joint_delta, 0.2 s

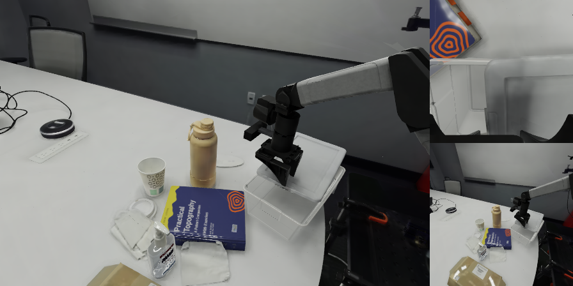R joints -25 135 104 -60 0 -9, 361 -178 147, -1 1 -100, -28 -96 -1, 54. Camera 374 389 619, 30 -76 -57, -92 -40 4

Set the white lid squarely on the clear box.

R508529503516503501499
